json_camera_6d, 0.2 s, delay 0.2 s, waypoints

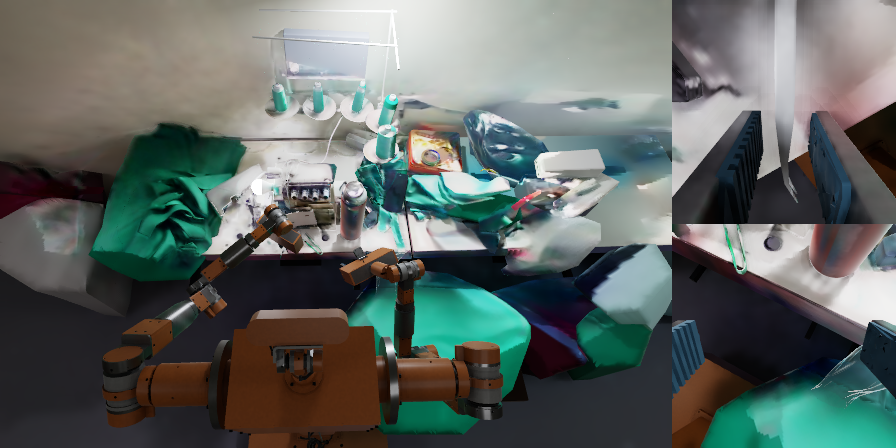R 66 124 1315, -29 -3 96, 87 -42 25, 87. L -188 85 1469, 3 43 90, 84 47 -26, 24. Camera 1336, 2 -50 -87
{"right": {"position": [0.066, 0.124, 1.315], "rotation": [-0.392, -0.908, -0.148, 0.872, -0.418, 0.255], "gripper": 0.087}, "left": {"position": [-0.188, 0.085, 1.469], "rotation": [0.535, -0.769, 0.351, 0.844, 0.469, -0.259], "gripper": 0.024}}

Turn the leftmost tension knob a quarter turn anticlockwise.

{"right": {"position": [0.066, 0.123, 1.315], "rotation": [-0.397, -0.906, -0.147, 0.870, -0.422, 0.254], "gripper": 0.088}, "left": {"position": [-0.189, 0.080, 1.457], "rotation": [0.535, -0.772, 0.344, 0.844, 0.472, -0.254], "gripper": 0.024}}
